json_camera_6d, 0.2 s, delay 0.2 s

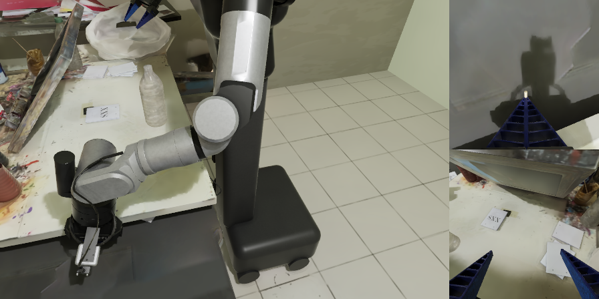R -349 -480 1138, -64 77 1, -61 -52 60, 103. L -329 246 758, -28 76 59, -95 -13 -28, 2. Camera 701, 0 -75 -66
{"right": {"position": [-0.349, -0.480, 1.138], "rotation": [-0.464, -0.379, -0.801, -0.613, -0.515, 0.599], "gripper": 0.103}, "left": {"position": [-0.329, 0.246, 0.758], "rotation": [0.134, 0.638, -0.758, -0.950, -0.135, -0.281], "gripper": 0.002}}

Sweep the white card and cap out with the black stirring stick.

{"right": {"position": [-0.349, -0.480, 1.138], "rotation": [-0.464, -0.379, -0.801, -0.613, -0.515, 0.599], "gripper": 0.103}, "left": {"position": [-0.333, 0.244, 0.760], "rotation": [-0.099, 0.639, -0.763, -0.959, -0.267, -0.099], "gripper": 0.000}}
